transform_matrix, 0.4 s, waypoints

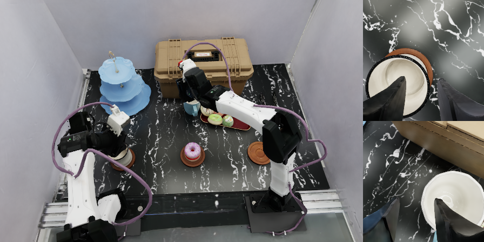R 438 30 176, 74 38 -55, 44 -90 -3, 35. L 206 275 185, 50 -49 -71, -70 -71 0, 32. Camera -163 50 934, 52 0 -86, -4 -100 -2
right matrix: 0.505 0.444 0.740 0.438 0.226 -0.896 0.383 0.030 0.833 -0.026 -0.553 0.176; gripper: 0.035
left matrix: 0.503 -0.703 0.503 0.206 -0.501 -0.711 -0.493 0.275 0.704 -0.003 -0.710 0.185; gripper: 0.032

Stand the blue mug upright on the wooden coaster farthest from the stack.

right matrix: 0.530 0.413 0.740 0.447 0.236 -0.911 0.340 0.025 0.814 -0.006 -0.580 0.162; gripper: 0.034
left matrix: 0.505 -0.702 0.502 0.206 -0.500 -0.712 -0.493 0.275 0.704 -0.002 -0.711 0.185
